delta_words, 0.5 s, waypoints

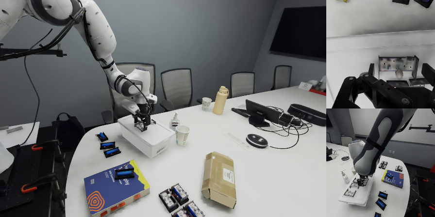R -93 530 800, -1 100 0, -69 -1 72, 88. Camera 664, 4 45 89, 100 -8 0

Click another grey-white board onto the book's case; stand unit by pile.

R up 2 tipaway 0 close 53
